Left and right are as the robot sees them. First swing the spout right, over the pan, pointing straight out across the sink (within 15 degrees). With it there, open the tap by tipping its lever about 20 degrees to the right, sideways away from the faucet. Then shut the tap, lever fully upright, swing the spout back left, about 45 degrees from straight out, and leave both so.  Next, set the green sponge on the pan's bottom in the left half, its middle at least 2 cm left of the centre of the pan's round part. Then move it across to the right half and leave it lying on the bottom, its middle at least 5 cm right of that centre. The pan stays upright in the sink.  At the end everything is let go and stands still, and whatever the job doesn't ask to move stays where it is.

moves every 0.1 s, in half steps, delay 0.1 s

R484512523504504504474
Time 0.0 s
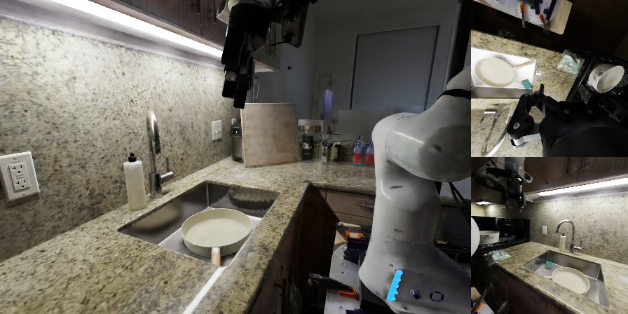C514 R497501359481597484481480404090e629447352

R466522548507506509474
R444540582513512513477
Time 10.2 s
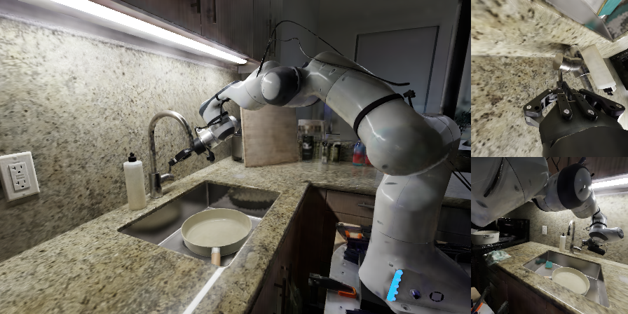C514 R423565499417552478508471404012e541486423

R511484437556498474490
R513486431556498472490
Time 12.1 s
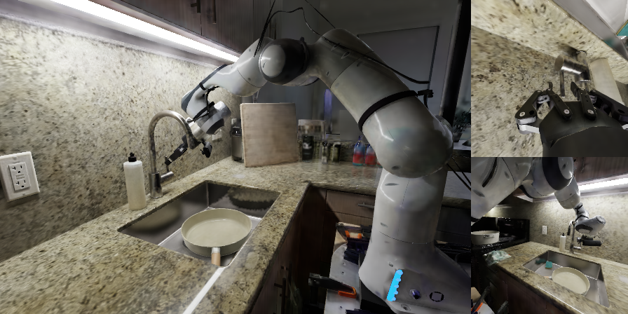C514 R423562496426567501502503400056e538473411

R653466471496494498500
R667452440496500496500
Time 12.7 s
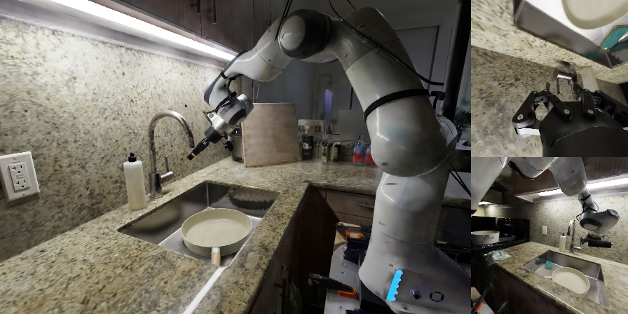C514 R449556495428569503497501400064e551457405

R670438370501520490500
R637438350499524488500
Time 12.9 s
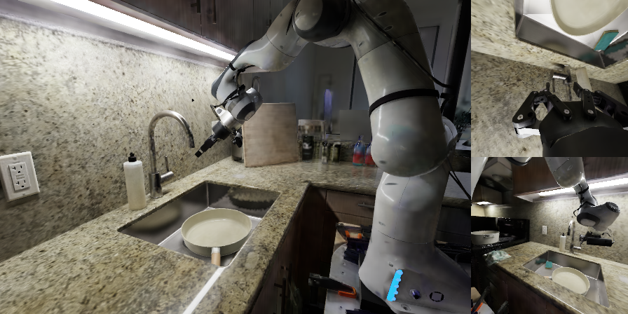C514 R459551489429570506493502400064e557450398

R605438329497528486500
R556442314493530483500
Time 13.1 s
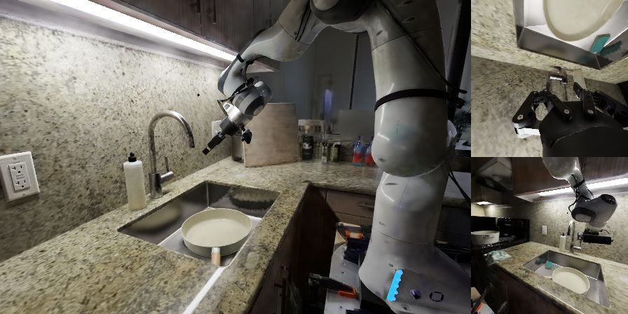C514 R467547482432572511487502401064e564444389

R520448307493530483500
R496458333493528485500
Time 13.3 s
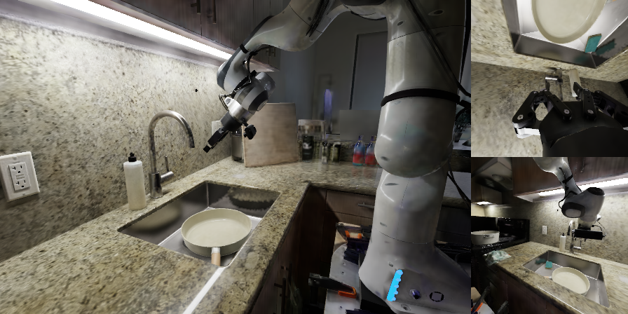C514 R469543471436575515479501402064e569439381

R484466364495526488500
R475480428497520490500
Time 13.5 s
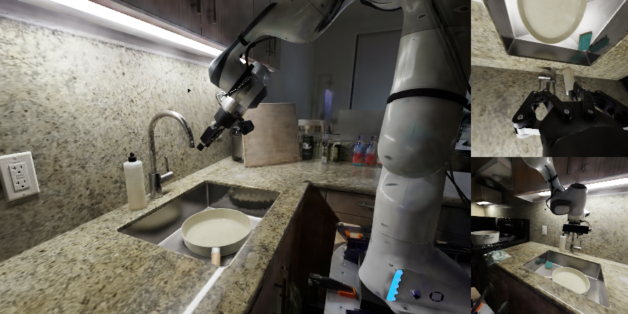C514 R465539459439578518473501404064e573437374

R465488479498516494500
R465496513498512496500
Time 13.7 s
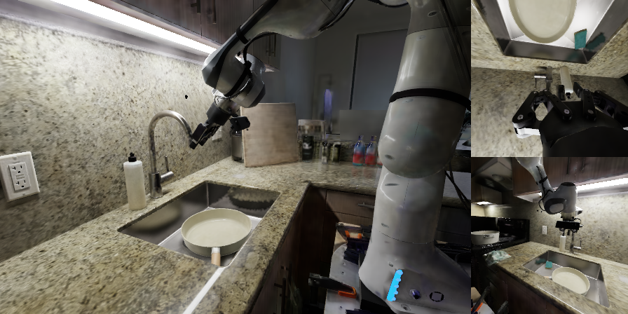C514 R461536453442579520468501405064e574437371

R462500531498510498500
R469506516498506498478
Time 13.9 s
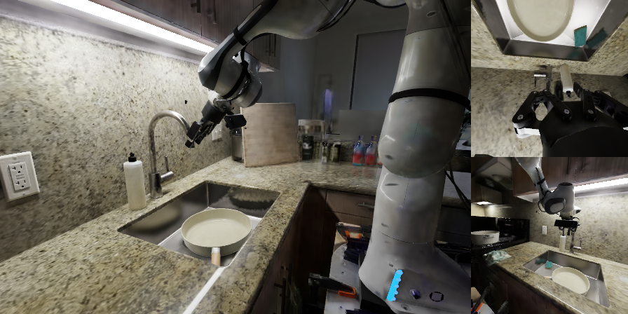C514 R458535453443579522466501406064e573437372

R479510492498504498478
R479510464498504498481
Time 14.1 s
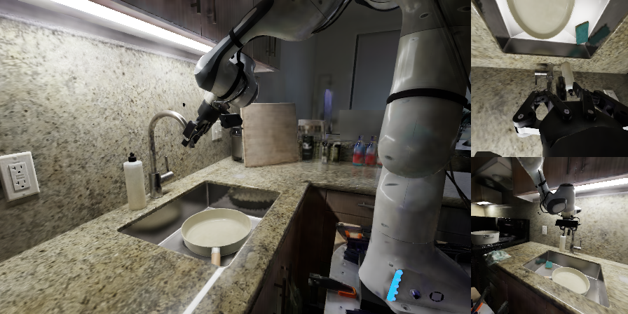C514 R454534454443579522464500407056e571438374

R476508444500504498491
R463506427
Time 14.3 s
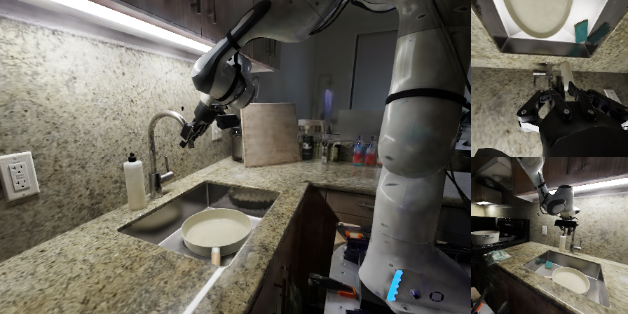C514 R452535453444579523463500407041e569438374

R454506412500504498500
R445510408500506498500
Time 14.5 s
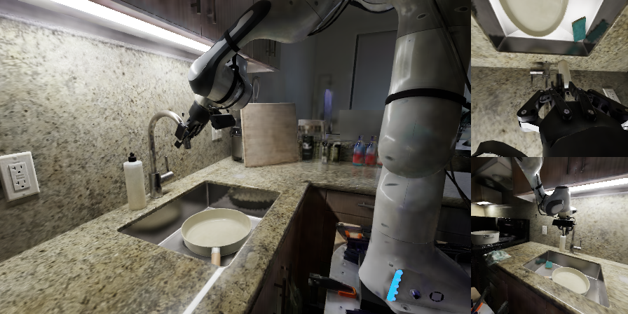C514 R448534448444579523462500407041e569438374

R440512411500506498500
R434512423498508498500
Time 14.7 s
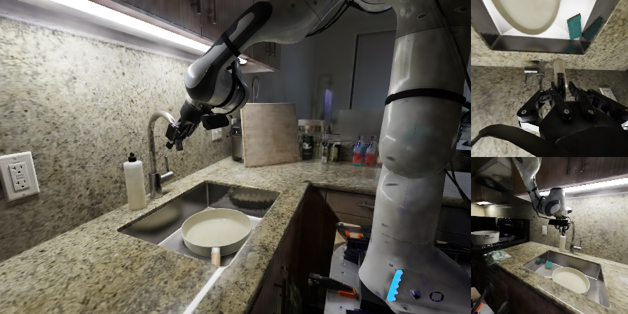C514 R442534442444579524461501408041e568439374

R427512432498508498500
R432510449498506498500
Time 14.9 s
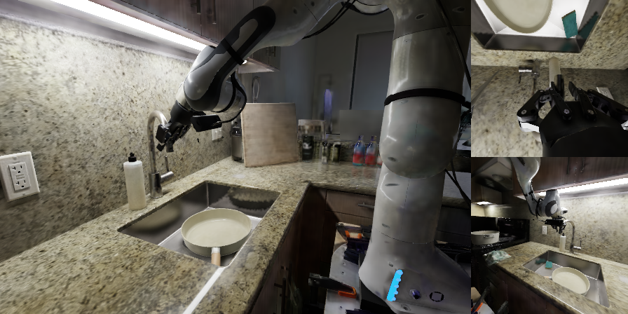C514 R437534436445579526460501408041e566439374

R439512461498506498500
R466512477
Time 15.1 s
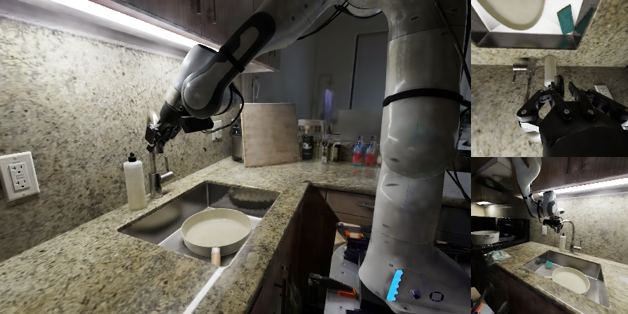C514 R430534432444579526458501409042e563440376

R487512489
R504512496498502494500
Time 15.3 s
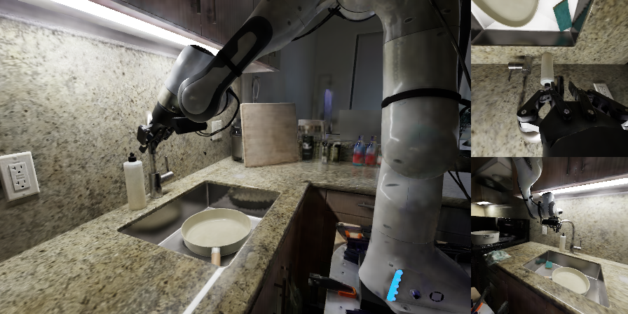C514 R426534430444578526458500409042e561441377

R514512499498500494500
R516512501501500492500
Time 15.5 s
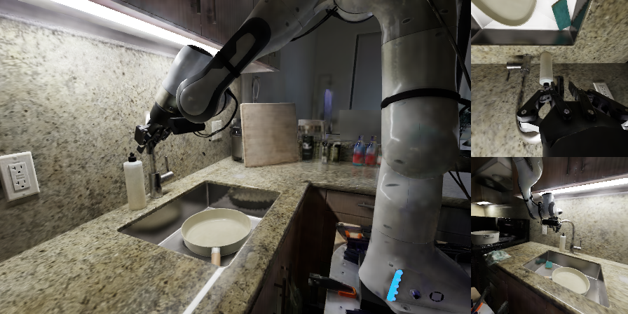C514 R425534430443578526457499410042e560442377

R518510501501500492500
R518510501501500492500
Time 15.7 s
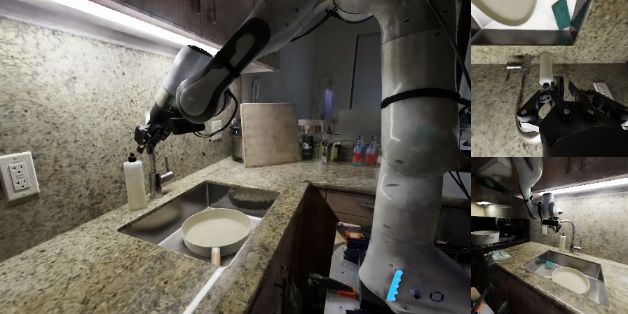C514 R425535430444578526457499410042e560442377

R516506501
R512502501
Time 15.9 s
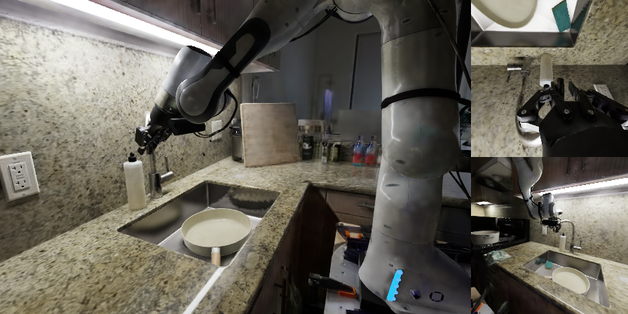C514 R426536429445579526457500410042e560442377

R510498501
R508496501
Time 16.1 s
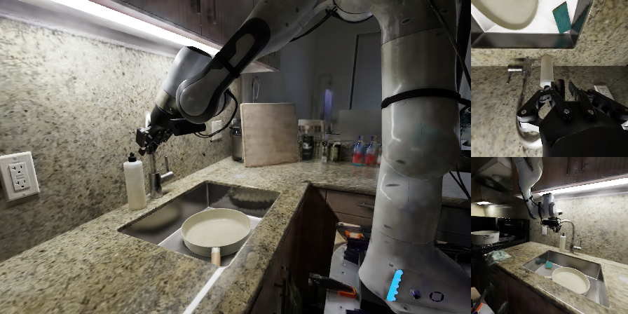C514 R427536430446580526457500410042e560442377

R506494500
R506494498
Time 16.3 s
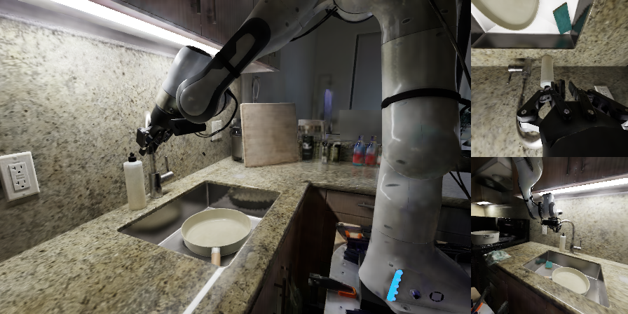C514 R427536430446580526457501410042e560442377

R504498498
R504500498
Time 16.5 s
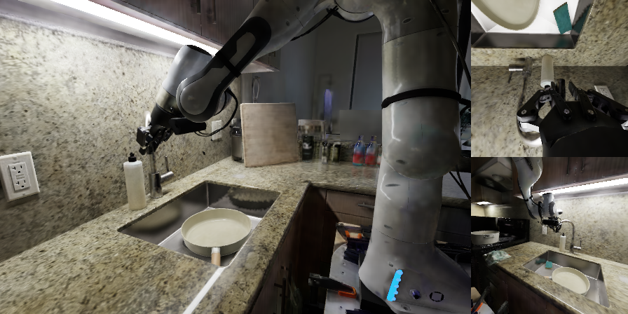C514 R427535430446580526457501410042e560441377

R504502498
R504504498
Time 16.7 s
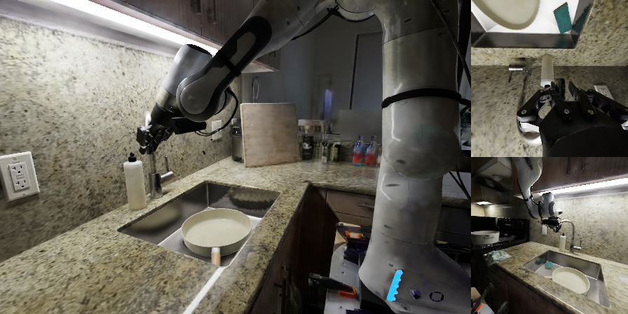C514 R427535430446580526457501410042e560441377

hold
hold
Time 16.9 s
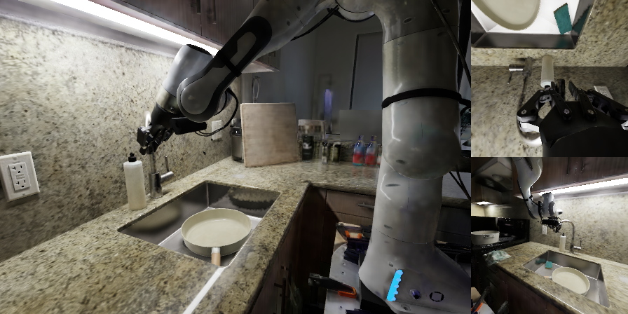C514 R427536430446580526457501410042e561441376

hold
hold
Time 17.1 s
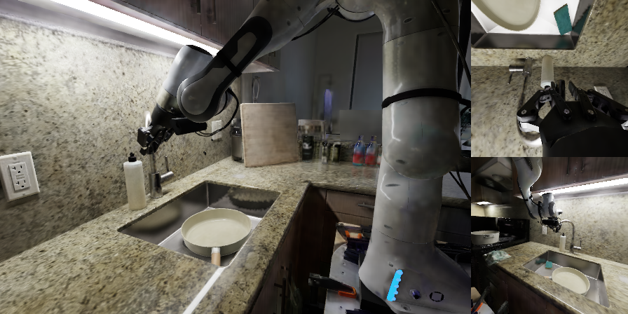C514 R428536430446580526457501410042e561441376

hold
R525506494500498502540
R551512486500494502540
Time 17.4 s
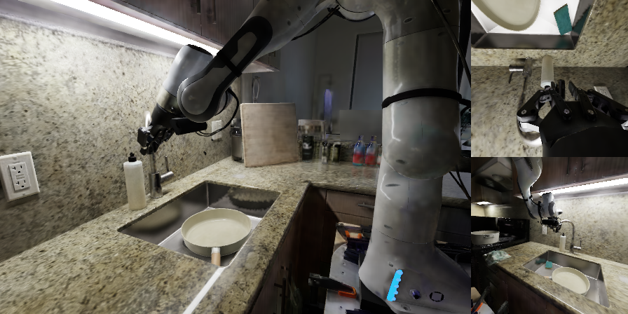C514 R428536429447580526458501409043e561441376

R570536475498488500540
R581554466496484498536
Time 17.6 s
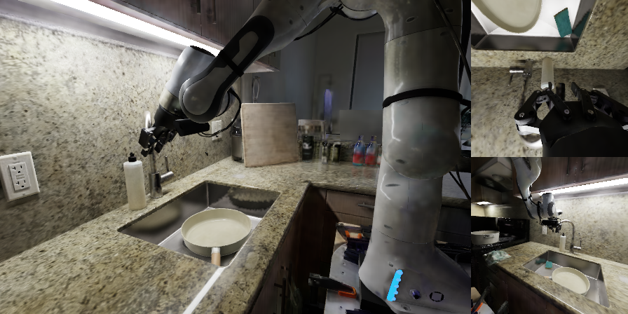C514 R431538429447581525459501409059e562441375

R559588460496478494526
R533614458495474490517
